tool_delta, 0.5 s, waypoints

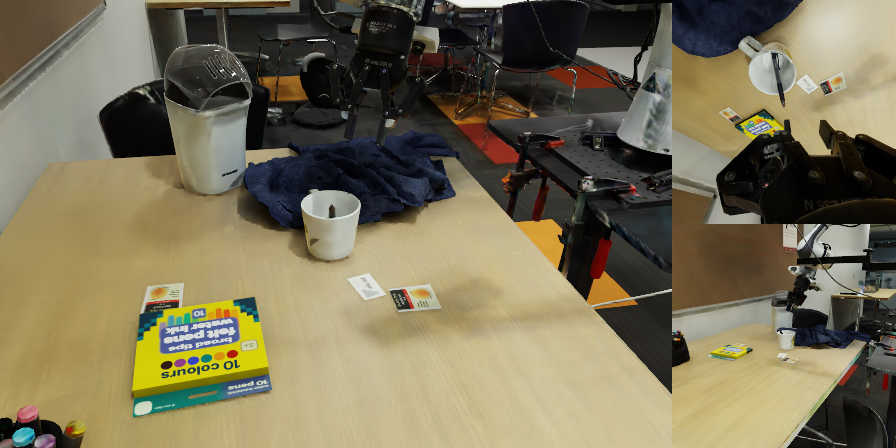R 44 280 712, -20 90 -39, 93 4 -37, 44. Camera 497, 1 52 86, 100 -1 0

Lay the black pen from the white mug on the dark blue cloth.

R513459561479510462501
